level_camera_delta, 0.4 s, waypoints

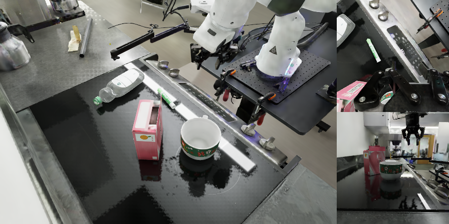R 127 435 601, -6 93 36, 100 5 5, 56. Camera 634, 0 74 68, 100 0 0

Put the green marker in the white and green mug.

R390608512510446497501
